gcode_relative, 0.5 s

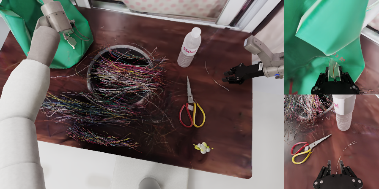R 541 -210 82, 1 64 -77, 94 -26 -21, 26. L 647 500 89, 47 32 -82, 58 -81 1, 29. Camera 184 81 767, 31 5 -95, 17 -99 0

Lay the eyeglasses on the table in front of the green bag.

T1 G91 G1 X0.0 Y0.0 Z0.0 A0.0 B0.0 C0.0 S27.4
T2 G91 G1 X-13.3 Y-18.4 Z36.3 A-0.1 B-0.2 C0.1 S0.0
